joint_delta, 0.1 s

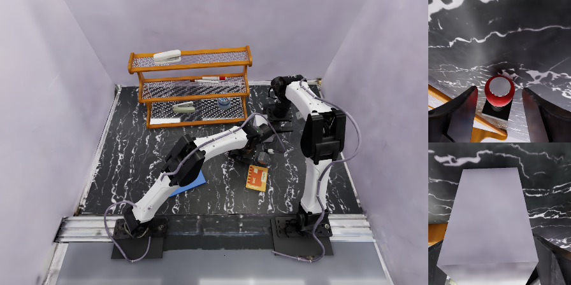R joints 8 124 108 -74 -1 97, 412 -210 85, -2 0 -100, -100 -1 2, 91. L joints -57 141 120 -61 -16 53, 327 -61 28, 30 4 -95, -90 33 -27, 54. Camera -128 12 853, 51 1 -86, 0 -100 -2

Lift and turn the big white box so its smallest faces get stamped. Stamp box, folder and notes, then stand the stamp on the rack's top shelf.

R500497504495497497500 L505500488513501500499
